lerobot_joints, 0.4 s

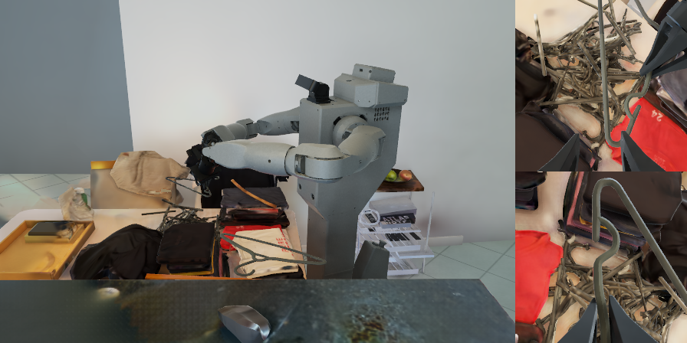R joints -52 -61 56 116 -28 -39 47, 545 -118 247, 27 62 -74, 96 -12 24, 10. L joints 98 45 -98 -101 86 48 23, 592 -3 320, 9 -63 -77, -93 -34 17, 32. Torso joints -343. Base. Head -6 64. Camera 980 1618 963, -34 -88 -34, -93 36 0
{"right_j1.pos": -52.5, "right_j2.pos": -60.9, "right_j3.pos": 55.8, "right_j4.pos": 115.9, "right_j5.pos": -28.2, "right_j6.pos": -38.7, "right_j7.pos": 47.1, "right_grip.pos": 11, "left_j1.pos": 98.1, "left_j2.pos": 45.1, "left_j3.pos": -98.4, "left_j4.pos": -101.1, "left_j5.pos": 86.5, "left_j6.pos": 47.9, "left_j7.pos": 22.9, "left_grip.pos": 36, "t1.pos": -342.8, "forward.pos": 0.0, "left.pos": 0.0, "turn_left.pos": 0.0, "pan.pos": -5.9, "tilt.pos": 63.5}

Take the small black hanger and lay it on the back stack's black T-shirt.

{"right_j1.pos": -53.4, "right_j2.pos": -61.0, "right_j3.pos": 55.9, "right_j4.pos": 117.1, "right_j5.pos": -28.3, "right_j6.pos": -39.9, "right_j7.pos": 47.1, "right_grip.pos": 0, "left_j1.pos": 98.1, "left_j2.pos": 45.0, "left_j3.pos": -98.4, "left_j4.pos": -101.0, "left_j5.pos": 86.3, "left_j6.pos": 47.9, "left_j7.pos": 23.0, "left_grip.pos": 36, "t1.pos": -342.8, "forward.pos": 0.0, "left.pos": 0.0, "turn_left.pos": 0.0, "pan.pos": -5.9, "tilt.pos": 63.5}
